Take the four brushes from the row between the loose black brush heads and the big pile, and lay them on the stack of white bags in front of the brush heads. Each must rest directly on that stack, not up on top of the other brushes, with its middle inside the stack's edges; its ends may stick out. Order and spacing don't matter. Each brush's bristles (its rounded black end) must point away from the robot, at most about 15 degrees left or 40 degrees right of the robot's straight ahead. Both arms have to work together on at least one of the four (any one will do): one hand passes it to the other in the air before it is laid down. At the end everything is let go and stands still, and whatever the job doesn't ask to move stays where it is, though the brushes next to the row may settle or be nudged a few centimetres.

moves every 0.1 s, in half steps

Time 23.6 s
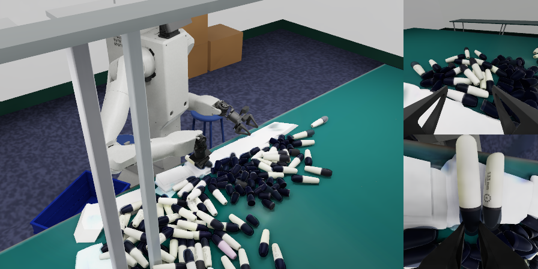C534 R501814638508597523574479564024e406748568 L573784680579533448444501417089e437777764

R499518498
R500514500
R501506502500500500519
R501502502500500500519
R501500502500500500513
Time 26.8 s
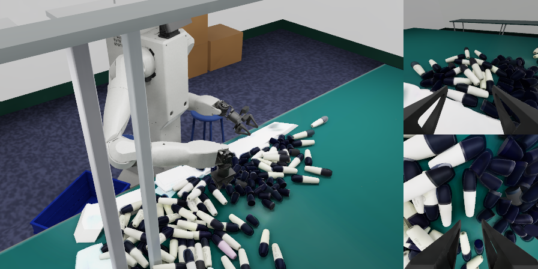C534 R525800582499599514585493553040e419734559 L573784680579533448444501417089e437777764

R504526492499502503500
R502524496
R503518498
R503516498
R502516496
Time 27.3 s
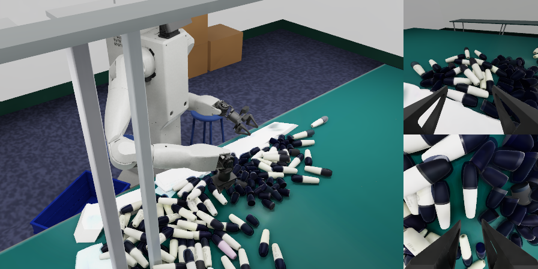C534 R526805581498599513585495552040e420736560 L573784680579533448444501417089e437777764

R501516497
R499514498
R500508500
hold
hold
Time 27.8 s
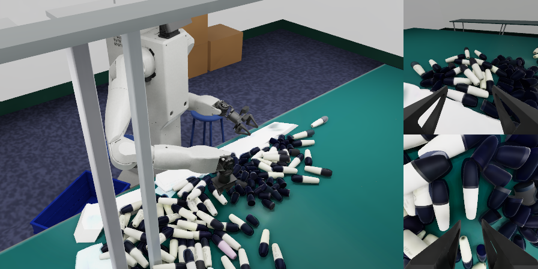C534 R526807580498599513585495552040e421737560 L573784680579533448444501417089e437777764

hold
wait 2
R498526504 L494498492507504496471
R497550509 L490496485512506489471
R492564513 L482494474520512484483
R490564517 L478490467524516479500
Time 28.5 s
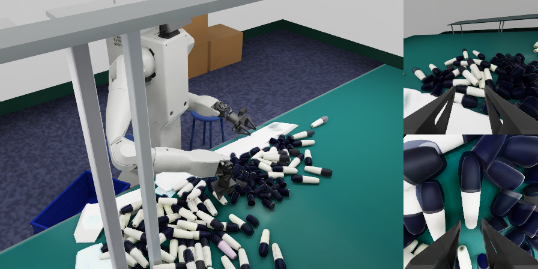C534 R526816582498599513585494552040e421739562 L571784676578532447441513421058e440777767

R495544511 L476490465526518478500
R501526504 L478488467526516478500
R501510502500500500477 L480488467526516478500
R502502499500500500477 L479488466528516476500
R502500499500500500487 L480488467528516476500
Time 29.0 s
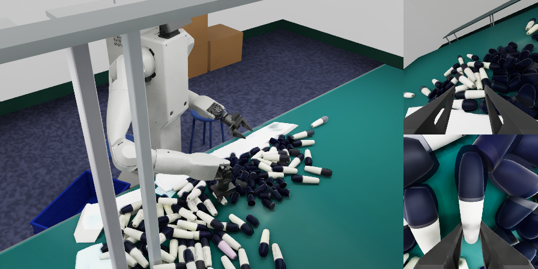C534 R525821583498599514585495552030e421741564 L564782667577530443436542436058e448776777

R502498499500500500490 L479488466526516478500
R502498499500500500490 L479488466526516478500
R502498499500500500490 L481488465528516476500
R500474500 L482488466528516476500
R500450500 L482488466526516478500
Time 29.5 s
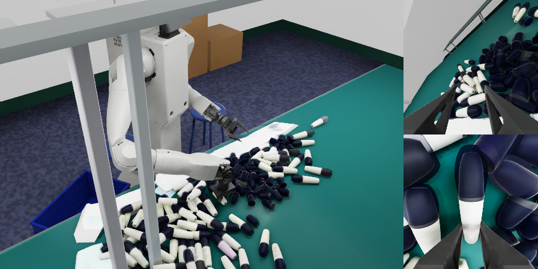C534 R525820584497599514585495553030e421741563 L558780658574529440439567457058e461776784

R499430498 L485488471523514480500
R509414496501504497490 L488490475519512482500
R509410492500506500490 L490490478518510483500
R505444494 L494492487510506490500
R507458503508512504490 L490492482514510488500
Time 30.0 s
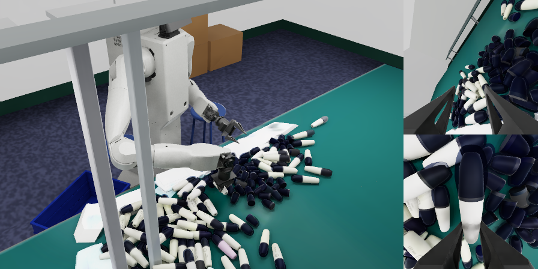C534 R526804584496599516587495550029e421736560 L554778653572528437446579473058e473775786

R507456510516524509490 L481492472522514483500e539500497
R507464514519530514490 L478490464528516476500e549502493
R512476511516532513490 L484486465525514476500
R515484514518532512490 L480486463525516476500
R511486519519530514490e517490496 L488486467526516475500e551500487
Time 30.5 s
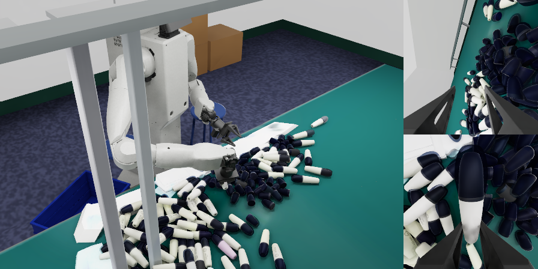C534 R527798588492594533597500526029e424736560 L547777644568530433459591500058e484775784

R510488515519530514490e514486493 L490484468526514475500e536504478
R511484509518530512490 L482486464523514477500
R514480507518532512490 L472490459523516480500
R512482511519532514490 L481486462524516479500e530508470
R510488518520530515490e508494497 L490484468526514475500e521508467
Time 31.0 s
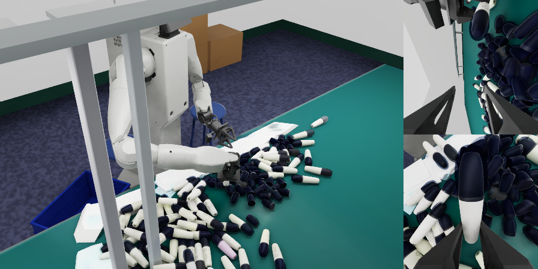C534 R530794591492586551600509499029e426735560 L542774636566532432480595526058e494776779

R506492520520530515490e504492495 L486486466525514476500
R509490513517530515490 L472488456523516480500
R513482508518532512490 L479484459523516477500
R512484511520532511490 L485482460523516477500e531506457
R506492515520530515490 L482482459523516477500e527506455
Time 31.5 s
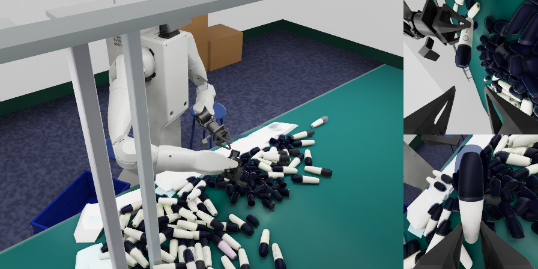C534 R533790595498575566594523476029e426736561 L537772627563536431504587548058e502777771

R502498518520530515490e491504501 L476484458524514479500
R507494517520532515490e488504501 L471488457524516479500
R506490513517530515490 L491486451520514479500
R506488508515526512490 L501492451516512482500
R503494508513518508490 L503498462512508489500
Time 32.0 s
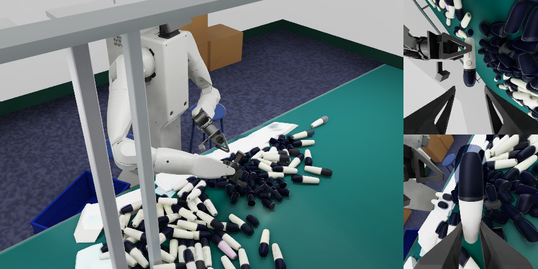C534 R535789599507564576583539459029e424738562 L533771618561539431524574563058e509777761

R497498507510514508490 L504502471505504494500
R500496507509512506490 L511504478
R501496504506510505490 L509508482
R501496504505508504490 L508506483
R502496503505508504490 L508502483
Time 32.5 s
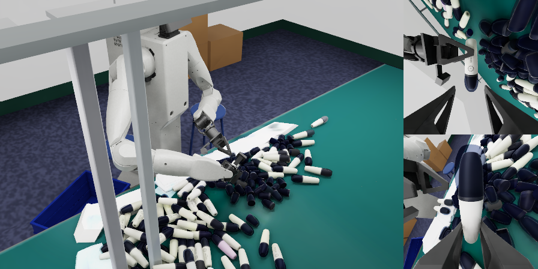C534 R535789600512561579577545454029e422740563 L535773614562539431526572564058e510778756

R501494504505506504490 L506502484
R501494504505506504490 L506504484500502500500
R501494504504506502490 L505504487
R499494503 L503500491
R498496501 L499498496
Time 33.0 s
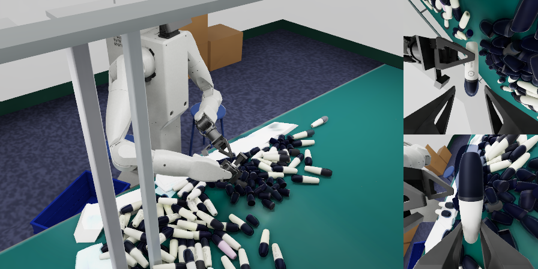C534 R536789600513559580574547452029e421741563 L537774611561539431526572564058e511778755

R498496501 L498498497
R500496500 L498498497
R500496500 L498498497
R500496500 L498498497
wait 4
L514510488502500499495
